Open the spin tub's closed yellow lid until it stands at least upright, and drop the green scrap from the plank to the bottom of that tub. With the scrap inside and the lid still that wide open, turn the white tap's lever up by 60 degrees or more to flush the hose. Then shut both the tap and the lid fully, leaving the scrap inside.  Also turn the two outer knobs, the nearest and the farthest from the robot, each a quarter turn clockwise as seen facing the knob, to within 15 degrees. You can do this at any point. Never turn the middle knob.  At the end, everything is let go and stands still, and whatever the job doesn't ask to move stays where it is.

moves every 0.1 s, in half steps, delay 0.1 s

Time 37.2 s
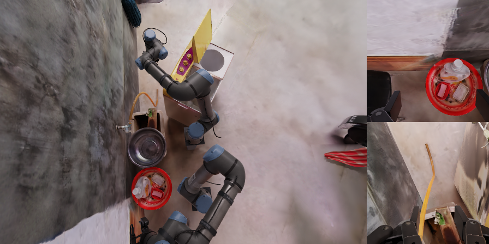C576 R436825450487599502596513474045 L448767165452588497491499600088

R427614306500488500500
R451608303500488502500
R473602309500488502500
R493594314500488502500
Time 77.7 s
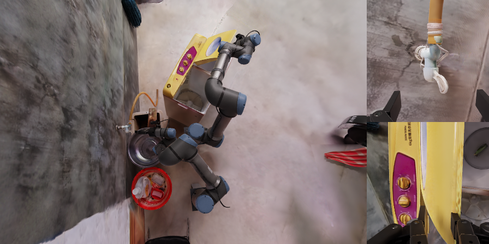C576 R581803467446580528571561463030 L409856321404524511526593527088

R520526490502498508500
R516522490
R516522492502500506500
R516522492504500506500
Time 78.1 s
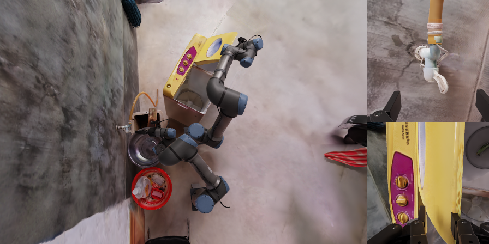C576 R584807465443577528569563465030 L409856321404524511526593527088

R518528492504500508500
R518530492502500506500
R516530492502500506500
R516530490504500506500
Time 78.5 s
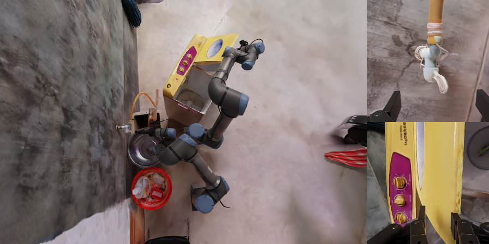C576 R587812464440574530566567466030 L409856321404524511526593527088

R516528490504500508500
R514524492502500506500
R514524494502500506500
R512528494502500506500
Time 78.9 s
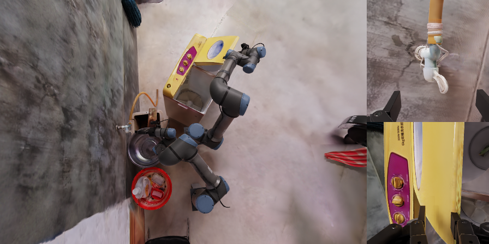C576 R589816462438571532564570467030 L409856321404524511526593527088

R514532492504500508500
R514532492502500506500
R514532492504500506500
R514530494502500506500
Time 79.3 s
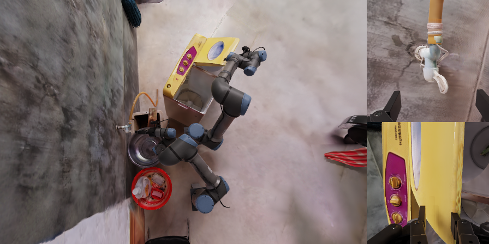C576 R592821461435568533561573469030 L409856321404524511526593527088

R514532494504500508500
R510526494502500506500
R510526496504500506500
R508528494502500506500
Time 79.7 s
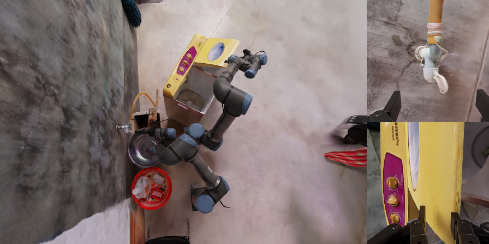C576 R594826460432565534558576470030 L409856321404524511526593527088

R510534494502500508500
R508534494502500508500
R510532496504500506500
R510532496504500506500
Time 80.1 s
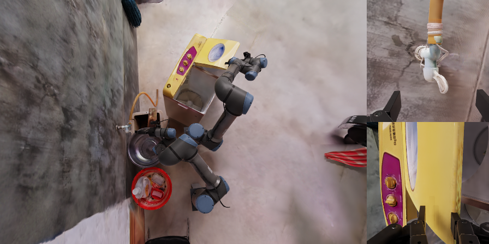C576 R596831459430562536555579472030 L409856321404524511526593527088

R510532494504500506500
R506528494502500506500
R506528496502500506500
R504530498502500506500
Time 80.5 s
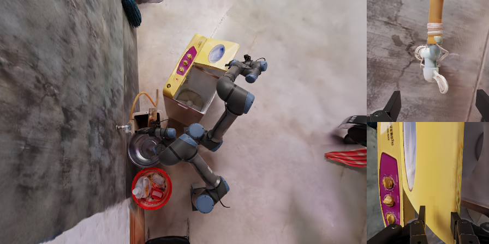C576 R597836458428559537552581473030 L409856321404524511526593527088

R506534498504500508500
R504534498504500508500
R506534496504500508500
R504534496502500506500
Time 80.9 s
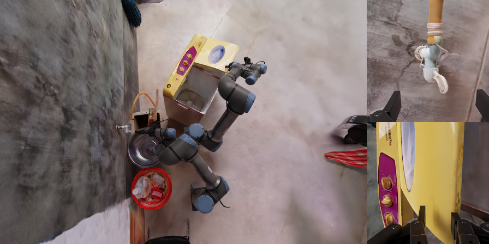C576 R598842458425554538548584475030 L409856321404524511526593527088

R506534496502500506500
R504528496
R504528496502500506500
R504528498504500506500
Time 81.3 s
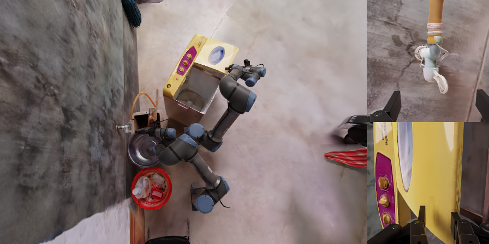C576 R599847457424552539546586476030 L409856321404524511526593527088

R506536498504500506500
R506534498
R506534496502500504500
R506532498502500506500
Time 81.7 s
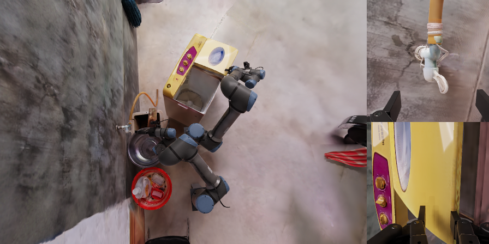C576 R600853457422549539544587478030 L409856321404524511526593527088

R504524498
R504522500
R502526498
R504536498
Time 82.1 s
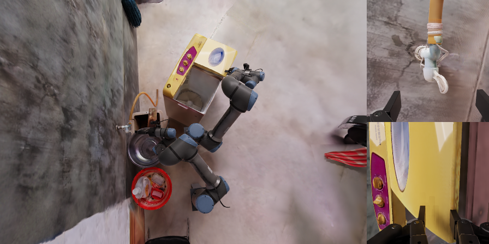C576 R601858457421547540542588478030 L409856321404524511526593527088

R502534498
R502532498
R500530500
R500530498
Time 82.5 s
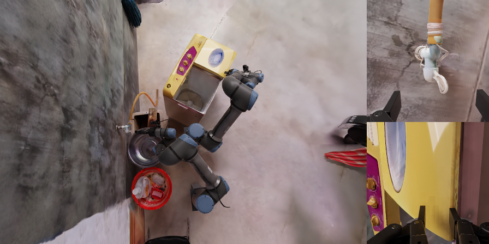C576 R601863457421547540542588478030 L409856321404524511526593527088

R500528498
R500524498
R500522500
R500518498
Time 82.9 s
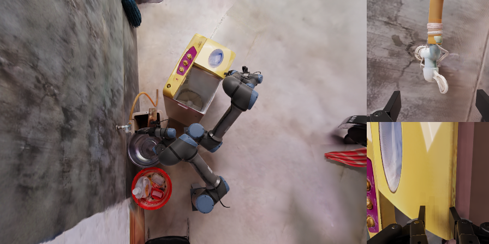C576 R601867457421547540542588478030 L409856321404524511526593527088

R500514498
R506508496
R512508494
R518504492
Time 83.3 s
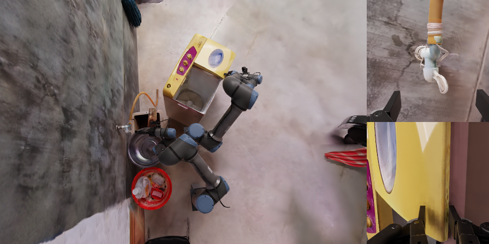C576 R602869456421547540542588478030 L409856321404524511526593527088

R518502492
R516498492
R514500492
R508500494
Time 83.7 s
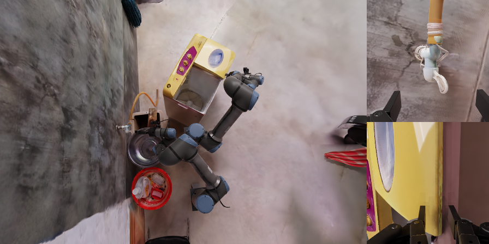C576 R605869455421547540542588478030 L409856321404524511526593527088

R512492494
R514486492
R518474492
R514470494
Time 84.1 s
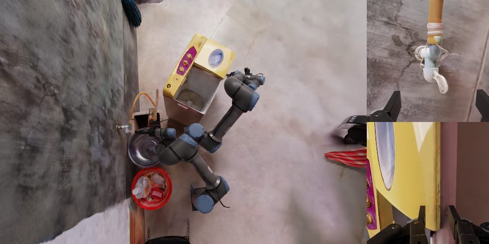C576 R607867453421547540541588478030 L409856321404524511526593527088

R508478498
R504488500
hold
hold
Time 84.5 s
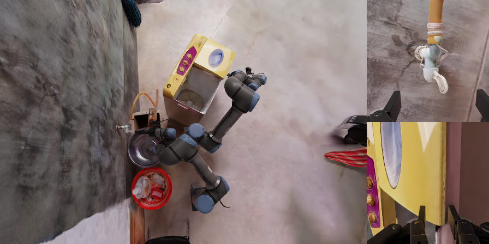C576 R608864453421547540541588478030 L409856321404524511526593527088

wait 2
R504488498500500500540
R506476496500500500540
R510468496500500500540
R510468496502500500540
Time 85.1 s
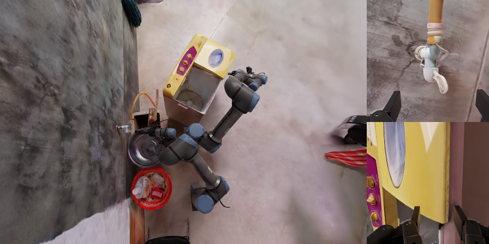C576 R609861453421547540541588478056 L409856321404524511526593527088

R510468496500500500532
R508468494500500500520
R510466496500500500508
R508476496
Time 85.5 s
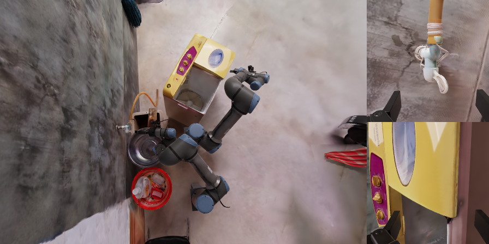C576 R610855452421547540541588478088 L409856321404524511526593527088

R504486498
hold
hold
hold
